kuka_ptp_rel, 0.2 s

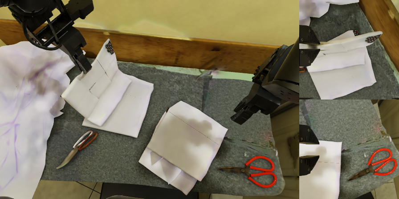R joints 35 -139 -41 -115 89 -68 -28, 366 -245 200, -4 2 -100, -90 42 4, 24. L joints 32 156 24 -87 124 66 -19, 462 266 227, 0 0 -100, -52 -85 0, 9. Camera 157 12 758, 38 4 -92, 11 -99 0

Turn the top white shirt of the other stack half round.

R: GRIP(26.0)
L: PTP_REL {A1 0.07, A2 -0.06, A3 0.20, A4 -0.07, A5 -0.31, A6 0.00, A7 -0.18}
L: GRIP(0.0)
